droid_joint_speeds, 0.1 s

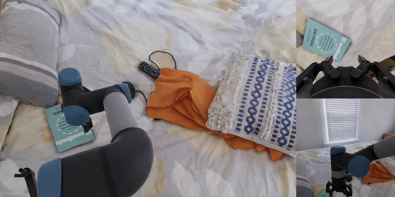R joints -156 -66 102 -119 -82 53, 441 379 150, -17 7 -98, -49 -87 2, 85. Camera -15 35 1208, 50 6 -86, 12 -99 0

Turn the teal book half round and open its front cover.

[0.21, 0.22, -0.07, -0.12, 0.03, 0.16, 0.00]
